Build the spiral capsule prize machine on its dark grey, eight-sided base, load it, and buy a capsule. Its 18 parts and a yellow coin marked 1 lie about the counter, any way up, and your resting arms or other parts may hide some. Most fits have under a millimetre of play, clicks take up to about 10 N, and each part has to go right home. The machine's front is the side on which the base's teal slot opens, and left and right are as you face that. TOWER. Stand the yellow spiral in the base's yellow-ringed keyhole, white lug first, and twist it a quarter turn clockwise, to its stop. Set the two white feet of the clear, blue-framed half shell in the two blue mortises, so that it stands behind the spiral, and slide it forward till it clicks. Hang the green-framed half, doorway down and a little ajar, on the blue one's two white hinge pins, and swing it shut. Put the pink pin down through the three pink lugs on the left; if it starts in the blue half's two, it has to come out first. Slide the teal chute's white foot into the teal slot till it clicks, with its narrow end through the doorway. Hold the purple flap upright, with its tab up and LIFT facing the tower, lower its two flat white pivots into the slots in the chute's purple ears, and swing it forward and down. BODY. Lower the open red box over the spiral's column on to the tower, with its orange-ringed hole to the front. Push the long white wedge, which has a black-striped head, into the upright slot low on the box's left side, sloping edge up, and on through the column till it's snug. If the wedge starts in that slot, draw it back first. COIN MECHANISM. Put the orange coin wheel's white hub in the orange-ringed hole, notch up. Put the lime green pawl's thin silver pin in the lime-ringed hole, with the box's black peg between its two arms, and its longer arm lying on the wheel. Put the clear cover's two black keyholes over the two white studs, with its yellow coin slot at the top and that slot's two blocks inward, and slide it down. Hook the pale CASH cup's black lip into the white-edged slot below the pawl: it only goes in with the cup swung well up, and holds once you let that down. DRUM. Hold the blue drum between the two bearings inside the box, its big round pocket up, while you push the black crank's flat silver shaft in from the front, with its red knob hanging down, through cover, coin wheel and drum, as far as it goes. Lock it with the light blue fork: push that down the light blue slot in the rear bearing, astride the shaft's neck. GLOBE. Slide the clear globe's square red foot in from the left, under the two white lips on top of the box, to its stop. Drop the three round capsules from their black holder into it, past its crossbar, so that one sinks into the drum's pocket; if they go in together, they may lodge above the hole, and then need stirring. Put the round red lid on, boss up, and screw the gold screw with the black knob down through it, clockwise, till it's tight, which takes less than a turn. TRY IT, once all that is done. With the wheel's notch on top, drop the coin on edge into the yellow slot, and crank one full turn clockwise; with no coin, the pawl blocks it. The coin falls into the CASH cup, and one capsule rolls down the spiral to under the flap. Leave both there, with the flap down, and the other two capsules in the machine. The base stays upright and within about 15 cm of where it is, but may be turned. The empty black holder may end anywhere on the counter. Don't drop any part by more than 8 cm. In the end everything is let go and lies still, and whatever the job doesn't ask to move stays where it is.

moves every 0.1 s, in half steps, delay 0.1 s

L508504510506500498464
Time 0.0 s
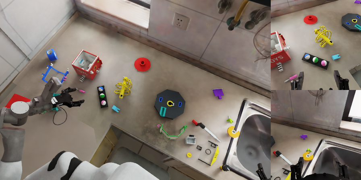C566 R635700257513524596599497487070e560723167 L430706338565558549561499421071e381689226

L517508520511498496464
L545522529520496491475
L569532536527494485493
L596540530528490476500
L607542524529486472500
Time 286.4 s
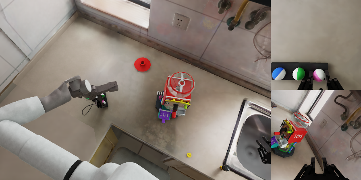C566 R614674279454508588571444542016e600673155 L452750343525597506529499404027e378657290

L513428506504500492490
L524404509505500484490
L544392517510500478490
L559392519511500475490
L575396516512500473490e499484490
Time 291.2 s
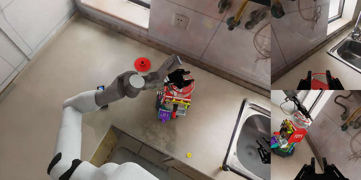C566 R614674279454508588571444542016e600673155 L558674347592530527529497404035e429695317

L416504597482480516506
L409522589482482516500e449464506
L401538577483482518500e435462500
L397544570485482520500
L396550555485484520500
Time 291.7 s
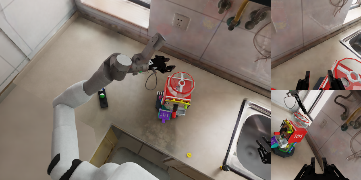C566 R614674279454508588571444542016e600673155 L535680367580550534545487412042e418687318

L394552548485484518500
L390556538485484518500e427466477
L388560530485486520500e424458474
L384562523488486523500
L388560511486488521500
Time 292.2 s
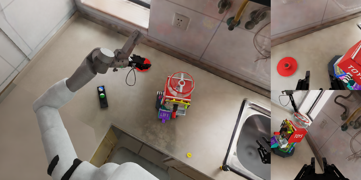C566 R614674279454508588571444542016e600673155 L511693375568565535557484419042e404681313

L389562501486490521500
L389562494488490521500e436456458
L389564484488490523500e437450455
L389564477488490523500
L395562469488492521500
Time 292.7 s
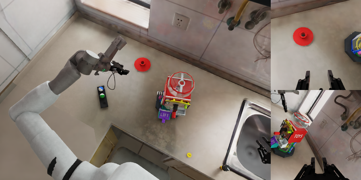C566 R614674279454508588571444542016e600673155 L483708374551580532566487426042e389672303

L397566462487494523500
L399568455487496523500
L403568448488496523500
L409574441489496525500
L418578436487498525500
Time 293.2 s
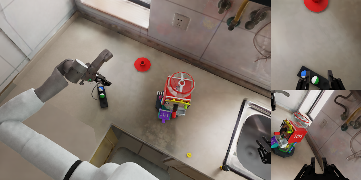C566 R614674279454508588571444542016e600673155 L458724363533591526572493430042e379662292

L440576444488500521500
L460570454491500518500
L483554474494500513500
L498538486496500506500
L503518497
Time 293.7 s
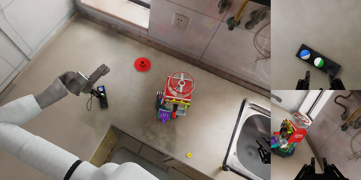C566 R614674279454508588571444542016e600673155 L447741352519596518572499431042e377658288

L500506500
hold
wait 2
L504516507
L510532511
L511538509
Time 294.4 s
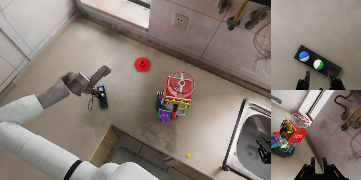C566 R614674279454508588571444542016e600673155 L448744353519596519572499431042e378660290

L508534506
L506530504
L506530504
L503518503
L502508499
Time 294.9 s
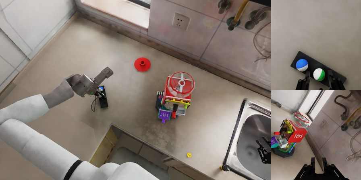C566 R614674279454508588571444542016e600673155 L450751355519596518572499431042e380664293

L502502499501500502460
L502502499501500502460
L501500497500500500471
L501500497500500500474
L499500498500500500474
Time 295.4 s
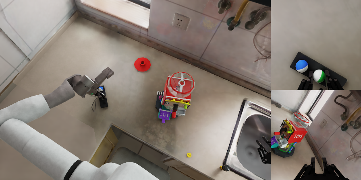C566 R614674279454508588571444542016e600673155 L450752355518597519573500431027e380665293

L499500498498500501474
hold
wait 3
L501494502
L500488500
L501472502
